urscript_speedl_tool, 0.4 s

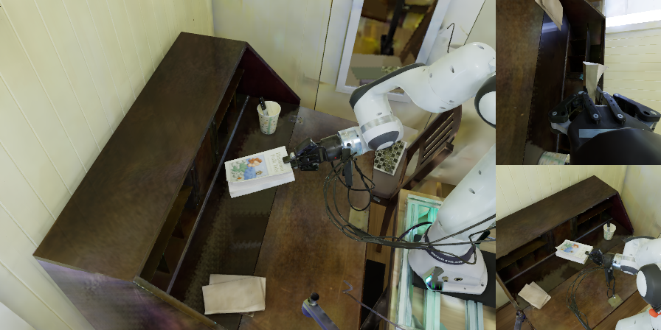R 122 946 794, -95 26 -17, -26 -97 -1, 25. Camera 1137, 0 77 64, 100 0 0

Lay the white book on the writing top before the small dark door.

speedl(in_tool([-0.003, -0.117, 0.003, 0.17, 0.00, 0.00]), a=5)
rq_move(255)
